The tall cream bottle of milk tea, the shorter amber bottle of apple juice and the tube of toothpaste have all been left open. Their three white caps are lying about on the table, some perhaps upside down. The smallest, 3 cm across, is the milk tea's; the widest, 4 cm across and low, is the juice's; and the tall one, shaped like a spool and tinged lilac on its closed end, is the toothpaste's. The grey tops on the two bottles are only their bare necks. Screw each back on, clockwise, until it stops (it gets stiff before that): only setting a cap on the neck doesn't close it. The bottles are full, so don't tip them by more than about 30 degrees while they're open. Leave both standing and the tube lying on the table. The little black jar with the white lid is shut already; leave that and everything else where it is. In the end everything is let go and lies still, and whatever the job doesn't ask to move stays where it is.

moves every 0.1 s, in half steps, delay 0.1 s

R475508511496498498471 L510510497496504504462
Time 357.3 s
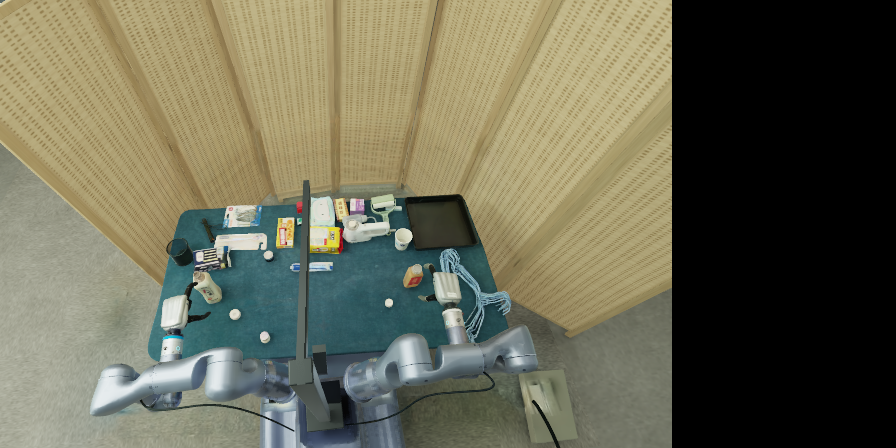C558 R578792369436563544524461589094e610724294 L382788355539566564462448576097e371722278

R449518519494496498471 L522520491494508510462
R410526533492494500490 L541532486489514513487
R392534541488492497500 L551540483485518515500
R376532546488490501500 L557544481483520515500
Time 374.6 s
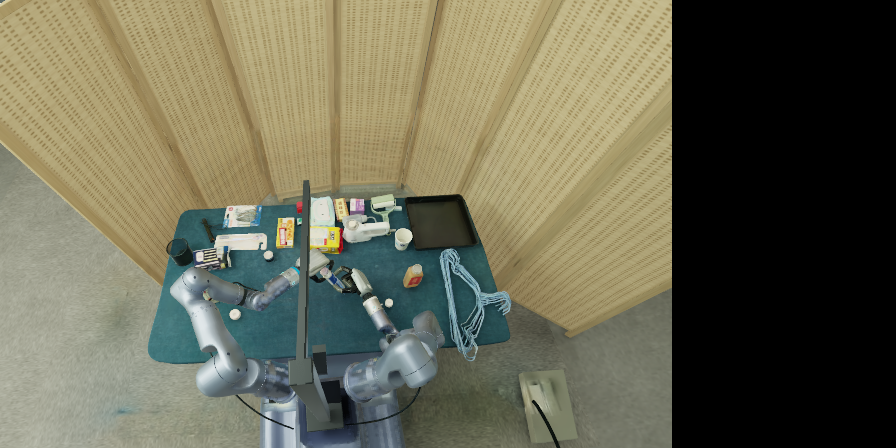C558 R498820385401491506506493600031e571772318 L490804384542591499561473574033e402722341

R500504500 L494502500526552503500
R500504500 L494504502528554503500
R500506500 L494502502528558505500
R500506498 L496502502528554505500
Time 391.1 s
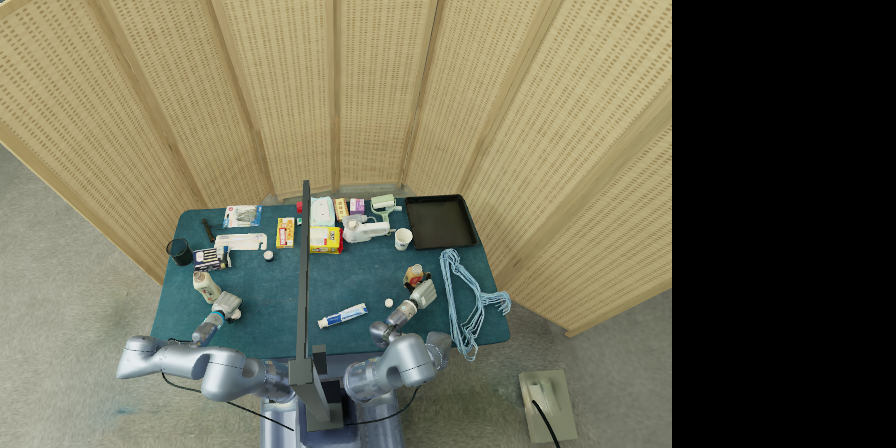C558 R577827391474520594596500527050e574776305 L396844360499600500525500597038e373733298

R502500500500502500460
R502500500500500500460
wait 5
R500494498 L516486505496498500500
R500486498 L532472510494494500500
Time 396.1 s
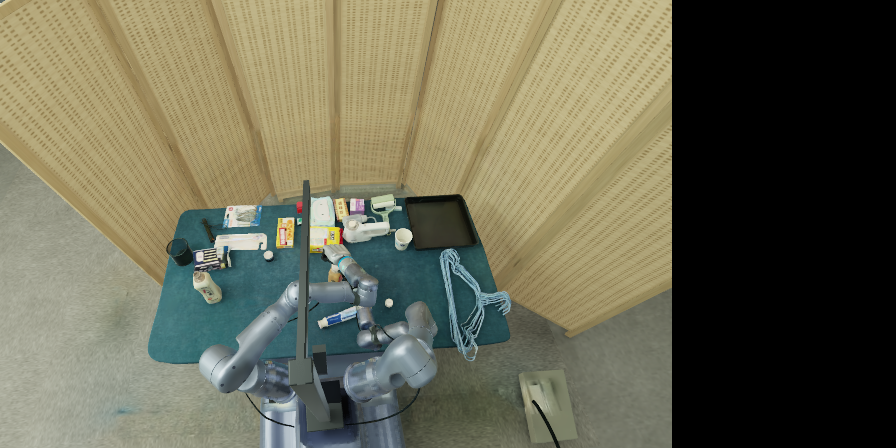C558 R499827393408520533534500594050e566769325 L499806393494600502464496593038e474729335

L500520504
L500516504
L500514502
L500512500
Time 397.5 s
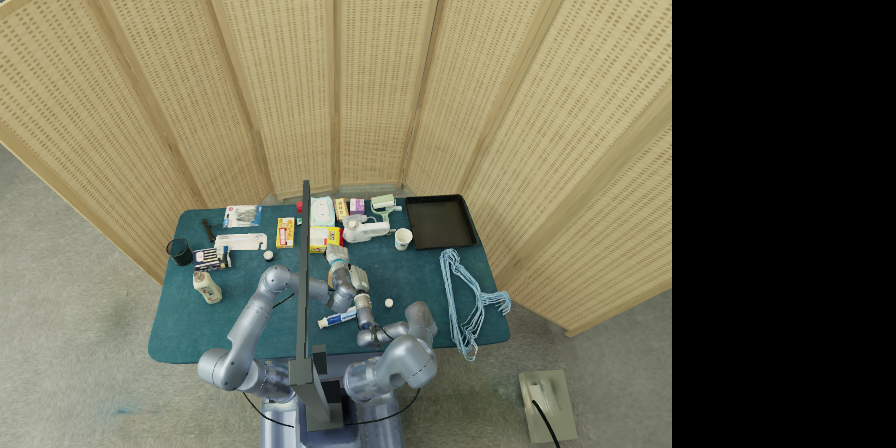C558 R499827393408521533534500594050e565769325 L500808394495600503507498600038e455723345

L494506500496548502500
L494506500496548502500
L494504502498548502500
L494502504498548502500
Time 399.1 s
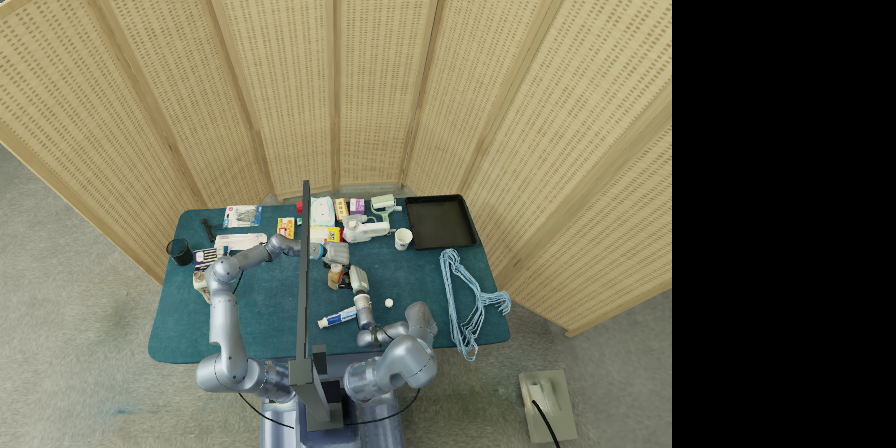C558 R499827393408520533534500594049e566769325 L498809395495600504600505508037e426721349

L507502484496536500500
L507502486496520500500
L507502486496508500500
L504500494
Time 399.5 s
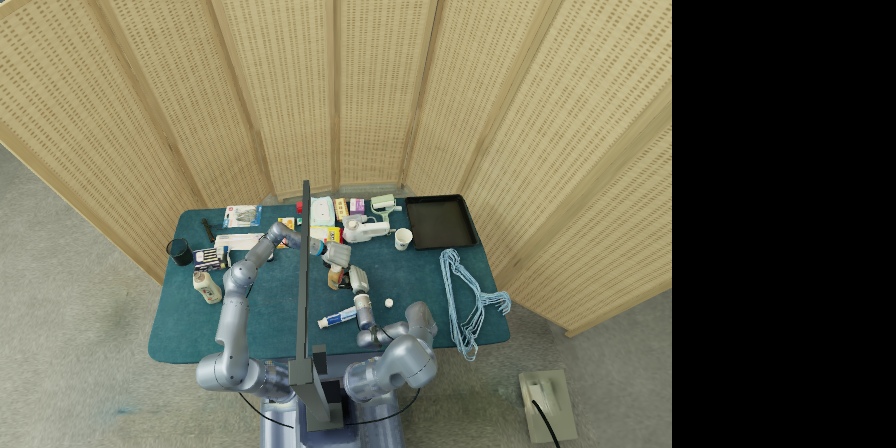C558 R499827393408520533534500594049e566769325 L499810394495600502600505493037e434727349

L504500496
L504500496
L504500498
hold
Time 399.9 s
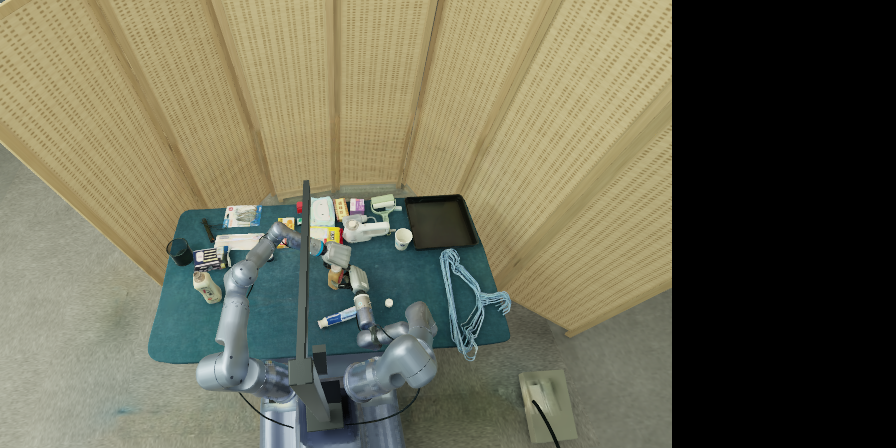C558 R499827393408520533534500594049e566769325 L499810394495600502600505493037e434727349

L502498498
hold
hold
hold
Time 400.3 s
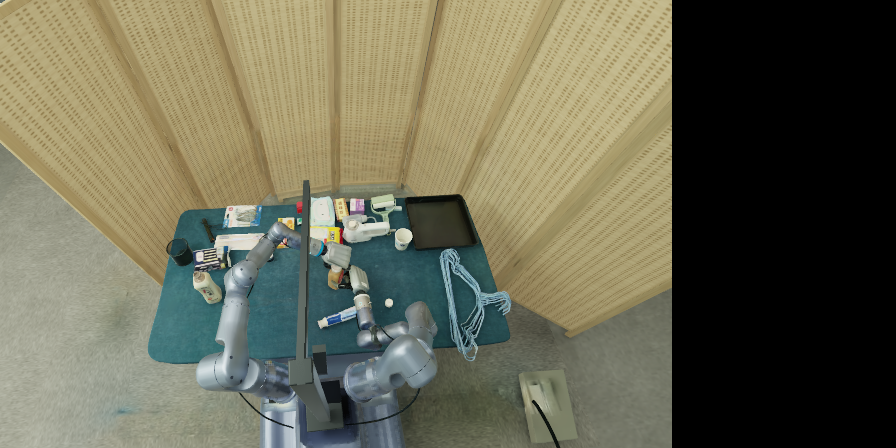C558 R499827393408520533534500594049e566769325 L499810393495600502600505492037e434727349

hold
L502500500500500500529
L500500500500500500529
L500500500500500500514
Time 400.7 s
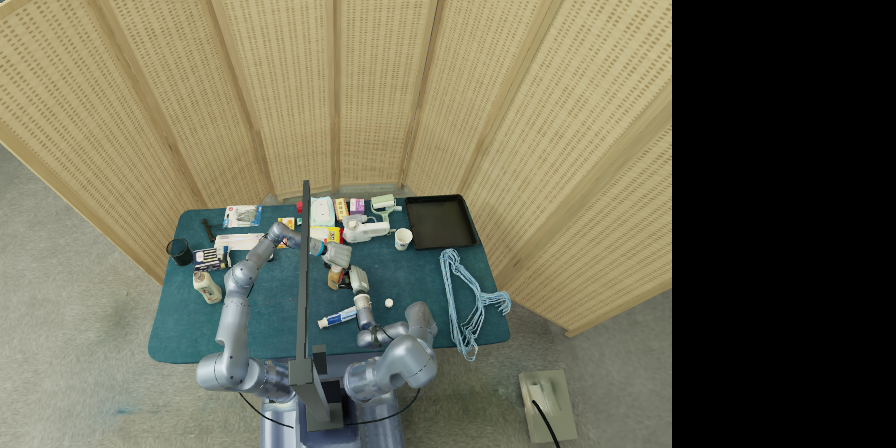C558 R499827393408520533534500594049e566769325 L499809393496600502600505492054e434727349

L498502500500500500505
hold
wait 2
L498500502498486502500
L498498502496472502500
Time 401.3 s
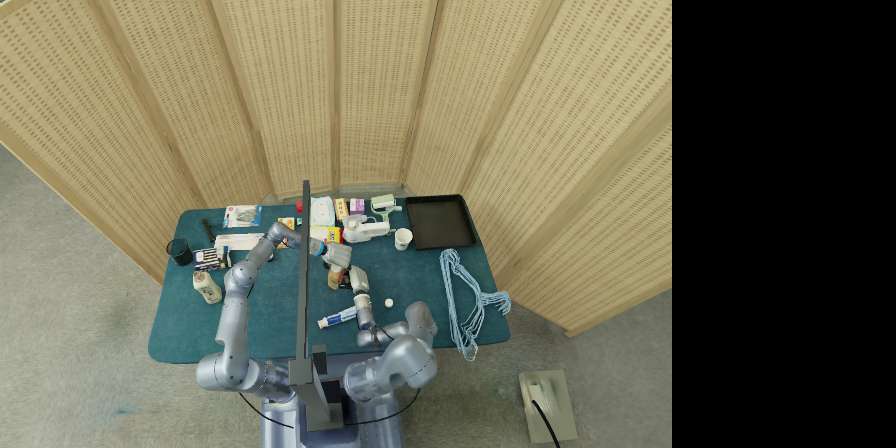C558 R499827393408520533534500594049e566769325 L500810392495600500600505495056e432725349

L495494510502458502500
L493494514506448500500
L493494512506444500500
L491494516506442502500
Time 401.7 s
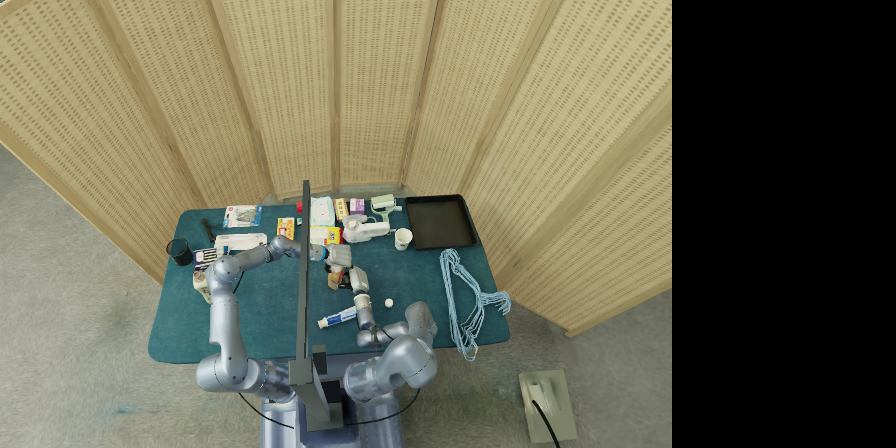C558 R499827393408520533534500594049e566769325 L500809392495600498596505528056e424716348

L493494514506444502500
L495492510506446502500
L495492510504444502500
L496494508504446502500
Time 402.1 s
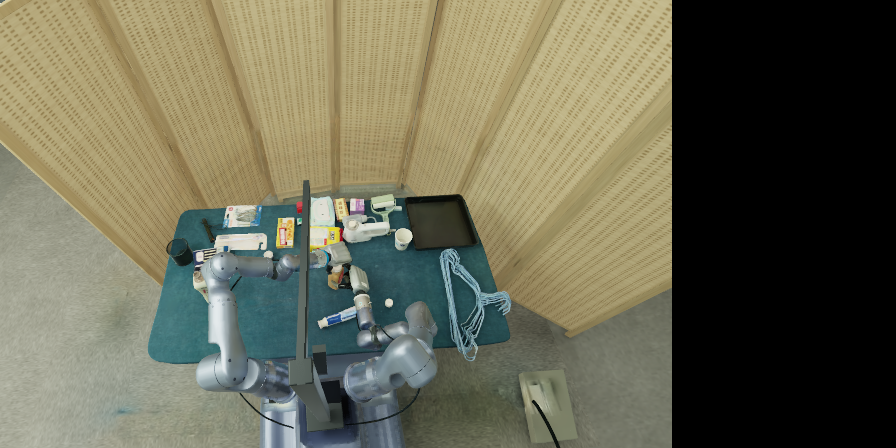C558 R499827393408520533534500594049e566769325 L500808393495600499580505560056e426711348

L496496506506446502500
L498496500504446502500e582486498
L500494500504446500500e592488493
L498494502506448502500
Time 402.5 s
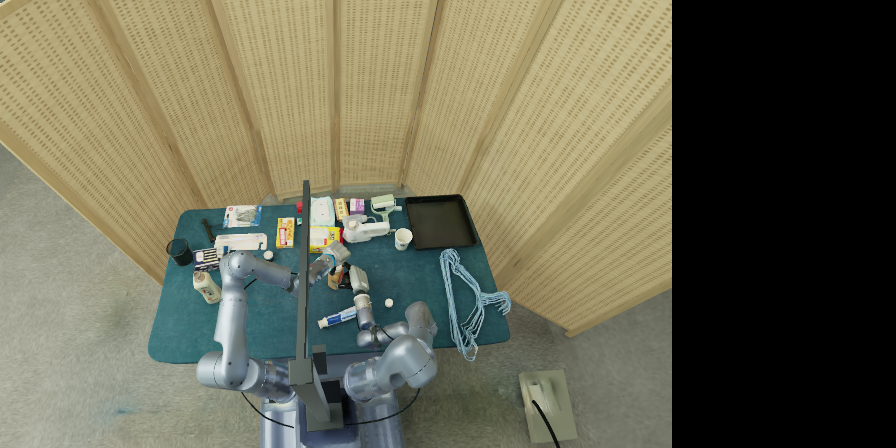C558 R499827393408520533534500594049e566769325 L500807394496600499546503589056e441710348

L496498500504446504500
L500498500502446502500
L500500496502446500500
L500500496502446500500
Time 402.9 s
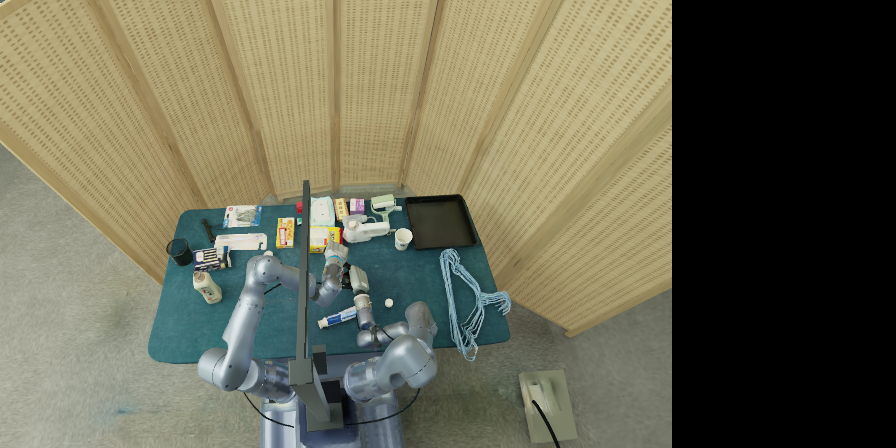C558 R499827393408520533534500594049e566769325 L499807394495600499509501600056e458713344

L500500494502446502500
L500500494502446502500
L502502492502456500500
L502502492502464500500
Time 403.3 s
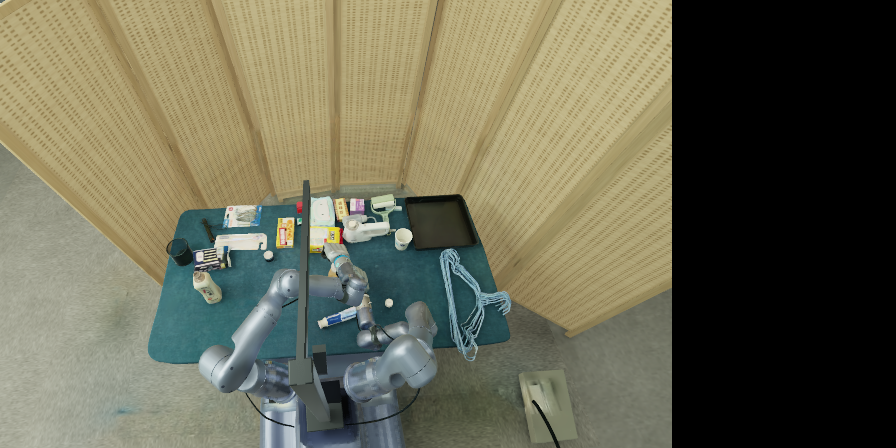C558 R499827393408520533534500594049e566769325 L499806394495600499473499596056e471720337

L500502494500480500500
L502502494
hold
hold
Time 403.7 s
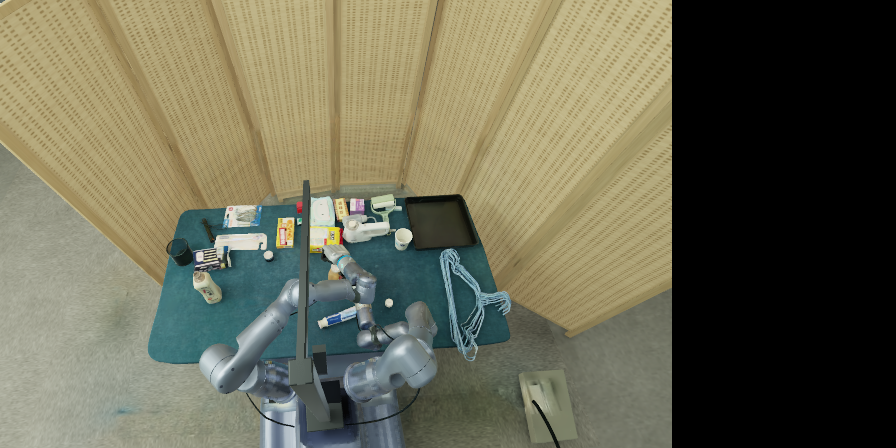C558 R499827393408520533534500594049e566769325 L499807394495600499464499593056e476723334

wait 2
L500494498
L500488498
L500488500500500500474
L500494502500500500474
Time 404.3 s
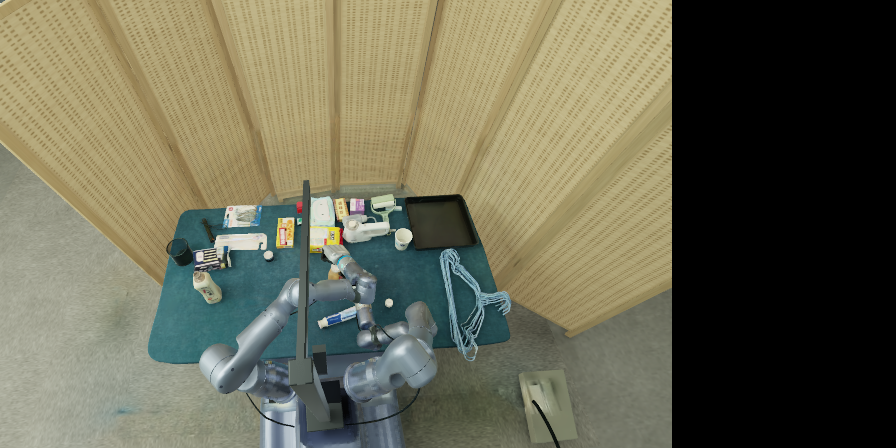C558 R499827393408520533534500594049e566769325 L499805393495600499464499593050e476723334

L500498500500502500488
hold
hold
hold
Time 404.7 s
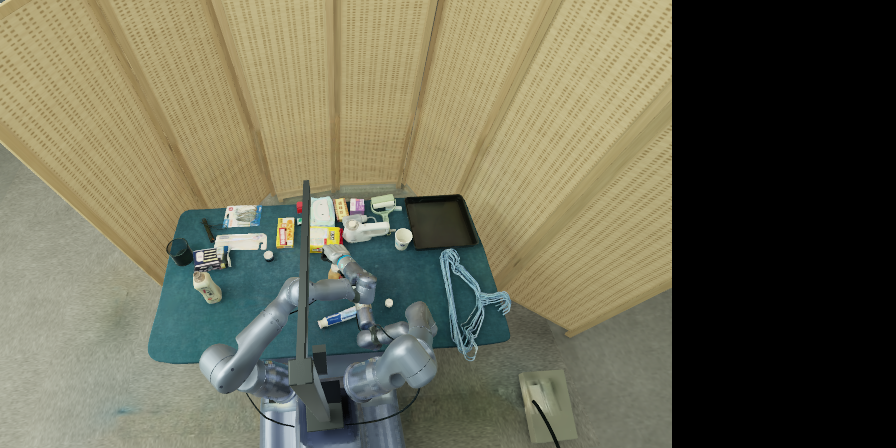C558 R499827393408520533534500594049e566769325 L499805393494600499465499594038e475722334

hold
L500502502
L500506502
L500506502500512500500
L500506500500524500500
L500506502498538498500
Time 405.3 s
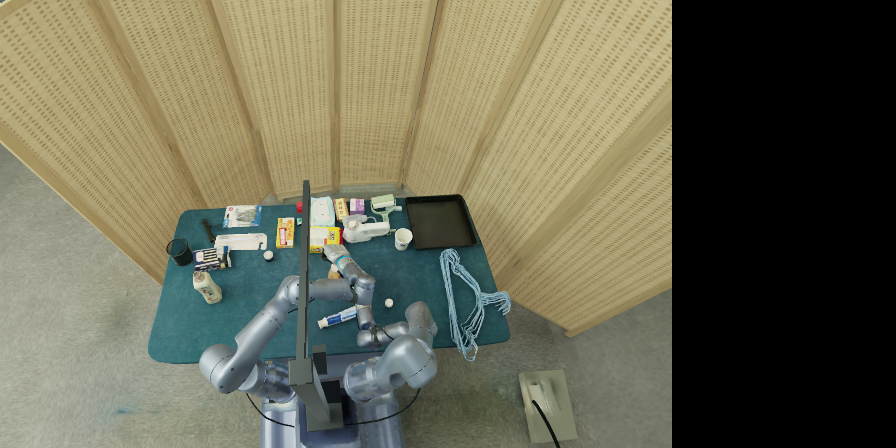C558 R499827393408520533534500594049e566769325 L499805393495600500473499596038e471719337

L500506502496546498500
L498506502496550500500
L500506502496550500500
L498506500496550500500
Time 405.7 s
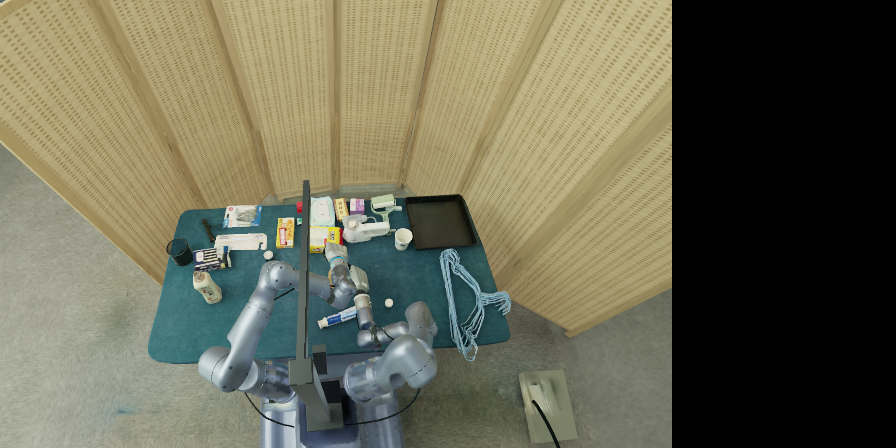C558 R499827393408520533534500594049e566769325 L499806393495600499507501600038e459712344

L498506500498550500500
L498506500498550500500
L498506500496550500500
L496506500496550500500
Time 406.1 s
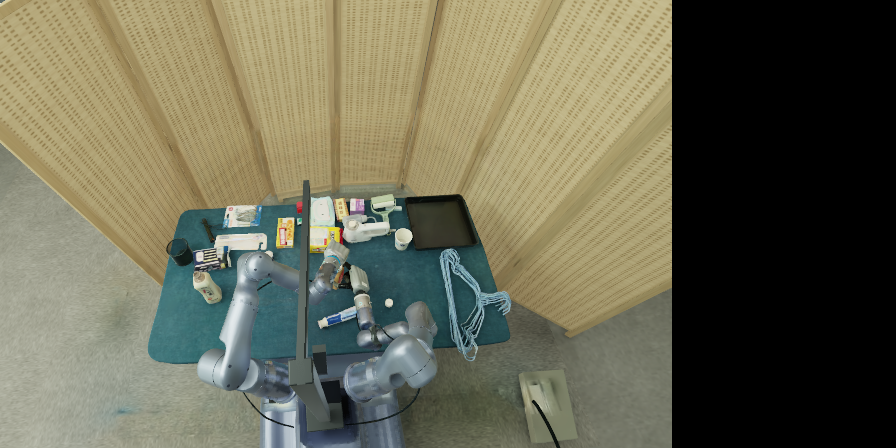C558 R499827393408520533534500594049e566769325 L500806394495600499541503591038e445708347

L496508500496550500500
L496508500498550500500
L494508498498550500500
R496502498 L492508498496548502500
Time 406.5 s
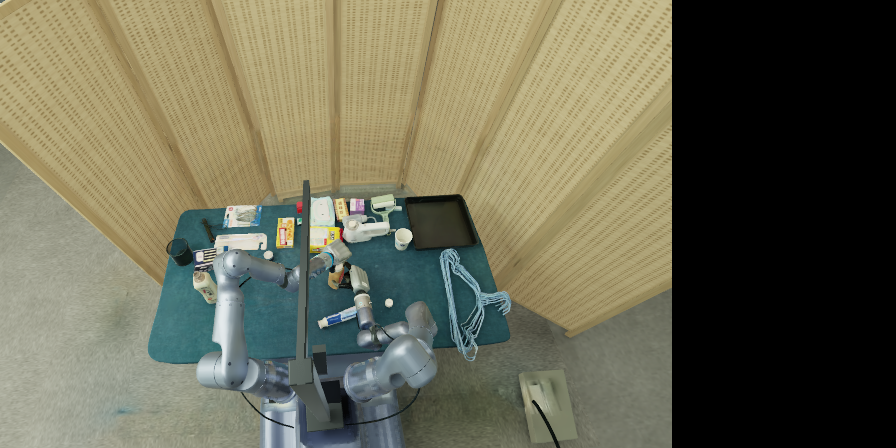C558 R499827393408521533534500594049e566769325 L500806394496600500571503570038e431708348

L494508498496548502500
L496506498496548500500
L496504498498550500500
L498502498498550500500
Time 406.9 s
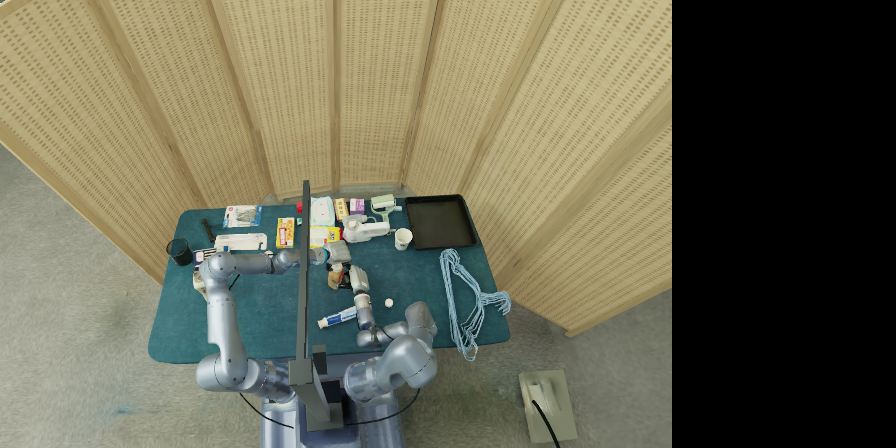C558 R499827393408521533534499594049e565770325 L499807394495600500591505541038e423713348

L498504498496550500500
L498504498496550500500
L498504498496548500500
L500502498498540500500
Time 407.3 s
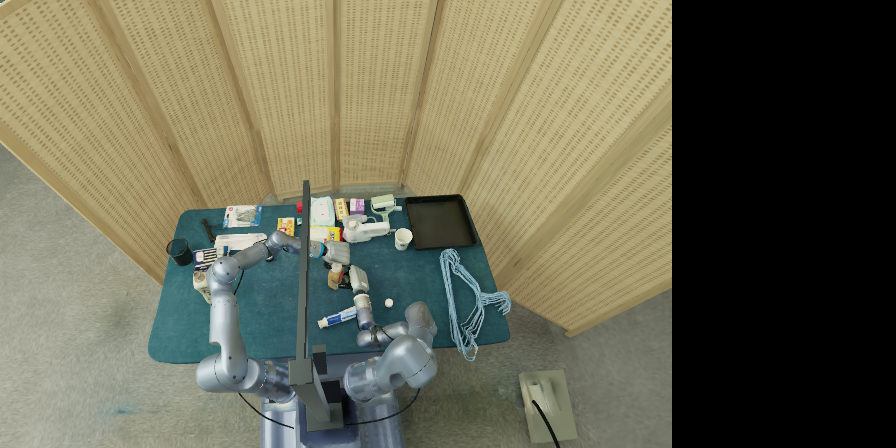C558 R499827393408520533534499594049e565770325 L499807394495600499599505511038e425721349

L500502496500534500500
L500502498500518500500
hold
hold
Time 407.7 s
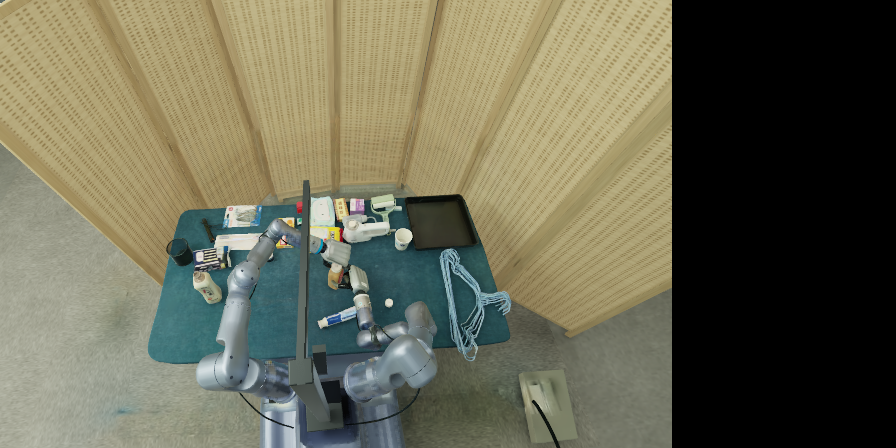C558 R499827393408520533534499594049e565770325 L499807394496600499600504493038e435728349

hold
L500502498500500502529
L502502498500500500529
L500500500500502500515
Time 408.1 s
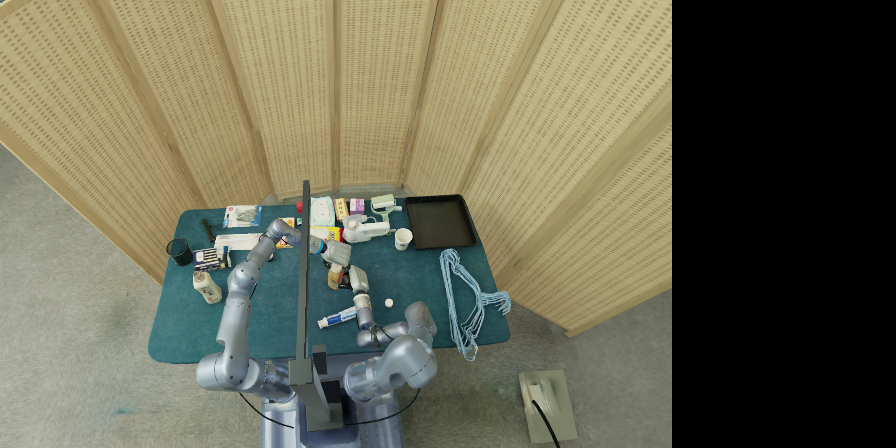C558 R499827393408520533534499594049e565770325 L499808393495600499600505492054e436728349

hold
L504500496
L502500496
hold
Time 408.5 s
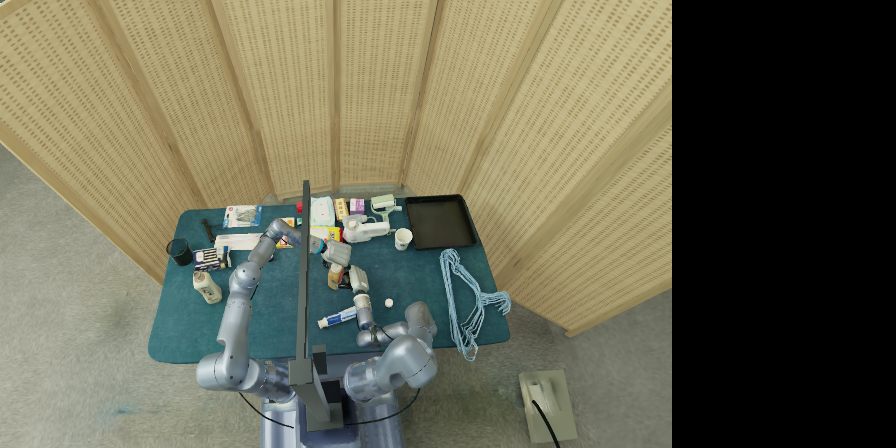C558 R499827393408520533534499594049e565770325 L499808393495600499600505492056e435728349

L500498504500484500500
L498498506500470502500
L491498512504456502500
L493498514506446502500
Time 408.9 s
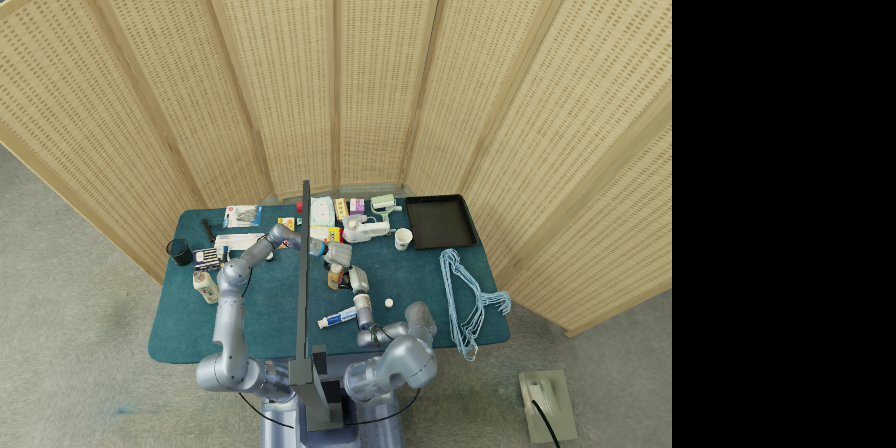C558 R499827393408520533534500594049e565770325 L500808392495600497599505510056e427721349

L493498512508442502500
L493498516508442502500
L493498514506444502500
L495496510506446502500
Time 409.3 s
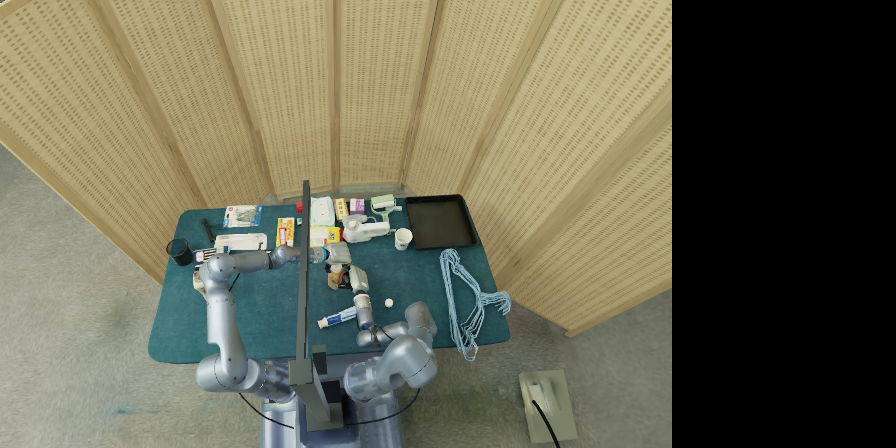C558 R499827393408520533534500594049e565770325 L499808393495600497587506549056e425711348

L496496508506444502500
L498498506506444502500
L498500506506444504500e599472491
L498502500504446504500e607478485
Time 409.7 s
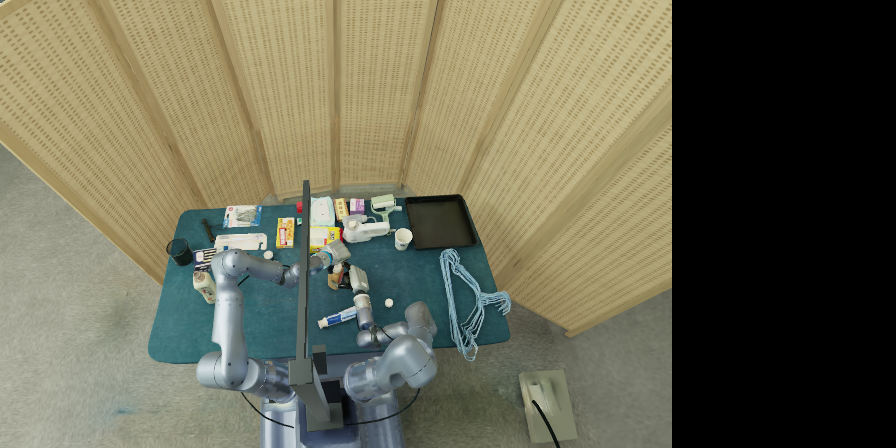C558 R499827393408520533534500594049e565770325 L499807393496600497559505580056e438705347

L500498502506446504500
L500500500504446502500
L500500498502454502500
L500502496502462500500
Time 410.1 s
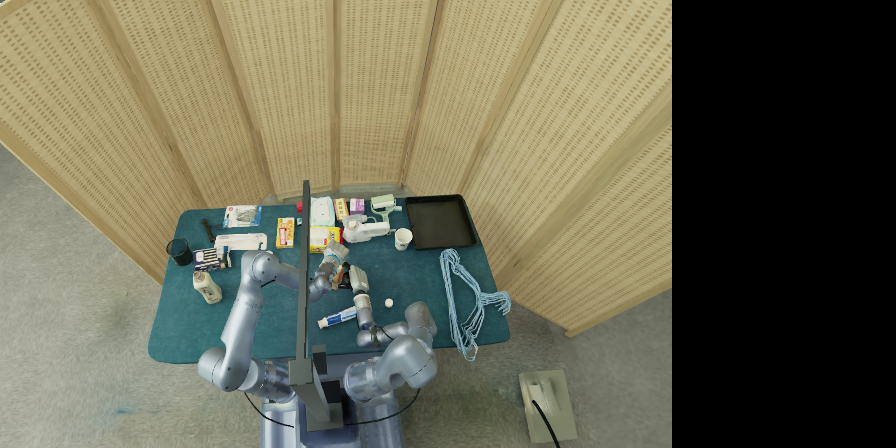C558 R499827393408520533534500594049e565770325 L499807394494600499530503595056e454704344

L500502498500480500474
L502502496500496500474
L502500500500500500488
hold
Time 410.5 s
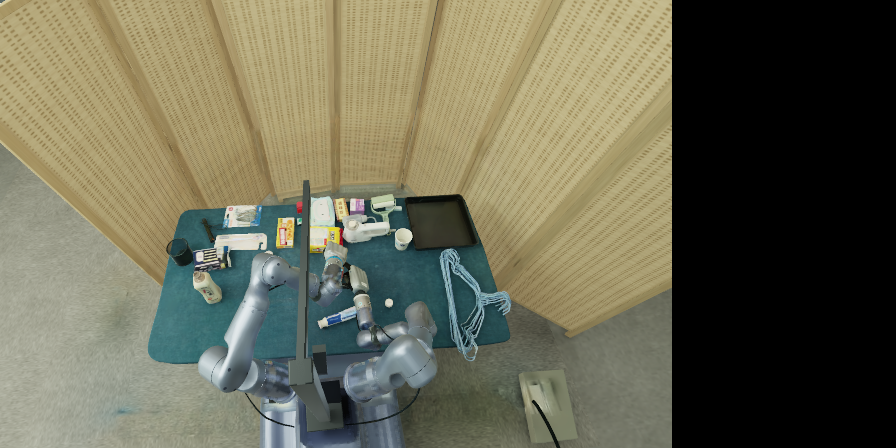C558 R499827393408520533534500594049e565770325 L499807394494600498518503598039e460705342

hold
hold
hold
L502500500500514500500
L502502500500528500500
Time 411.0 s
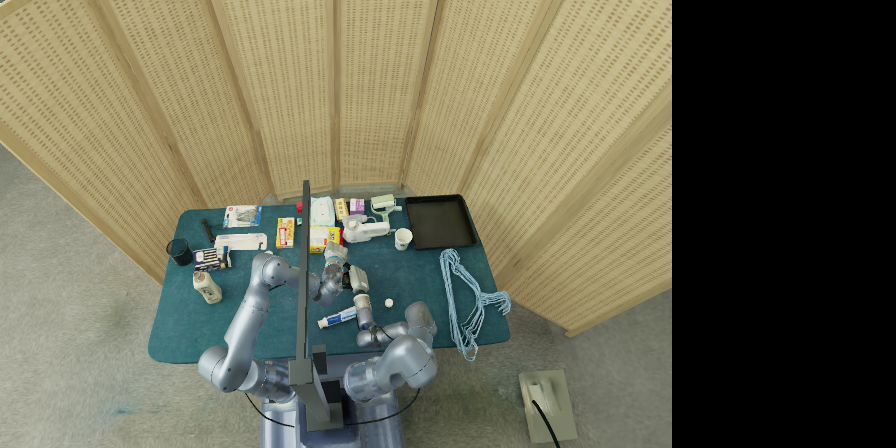C558 R499827393408520533534500594049e565770325 L499807394494600499521503598039e457705343

L502502502498544498500
L502502500496554498500
L500502500496556500500
L498502500496556500500
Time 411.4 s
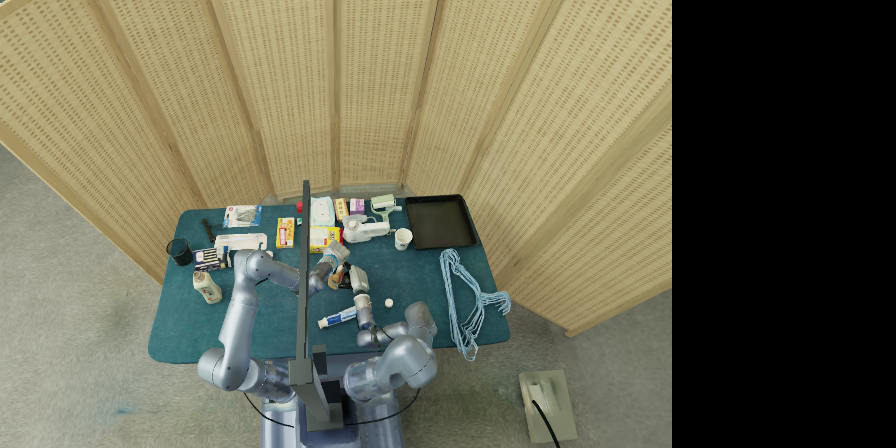C558 R499827393408520534534500594049e565770325 L499807394494600499549504587039e447703346

L498502498496558500500
L496502498496558500500
L496502498496556500500
L498504498496556500500
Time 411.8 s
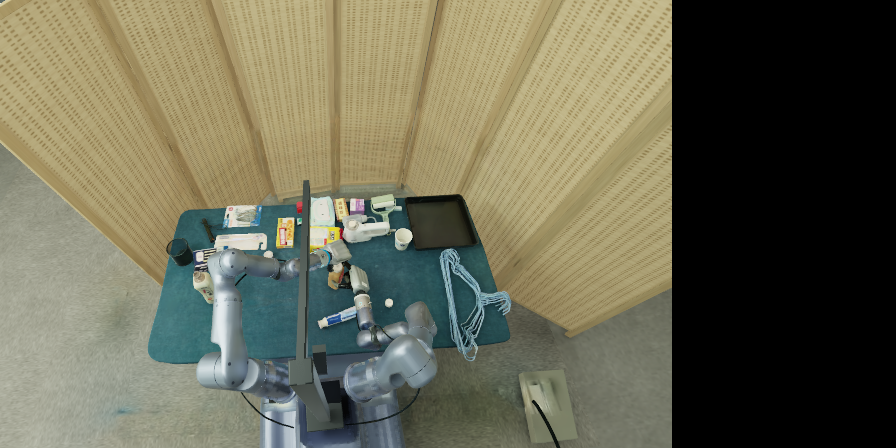C558 R499827393408520533534499594049e565770325 L499807394494600499582506556038e428709348

L498504496496556498500
L498504496496556498500
L498504494496558500500
L499504490492556500500
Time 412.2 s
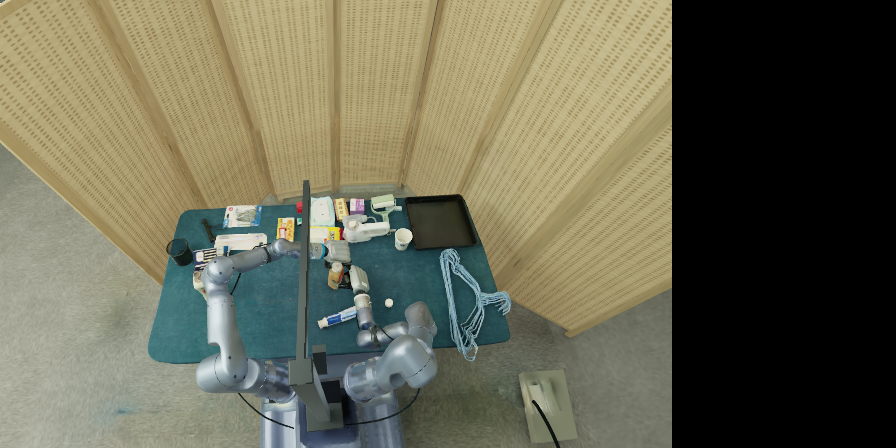C558 R499827393408520534534499594049e565770325 L499807395494600501597505524038e422720348

L501504484492548500500
L503504480492538500500
L505504478494522500529
L507504476494510500529
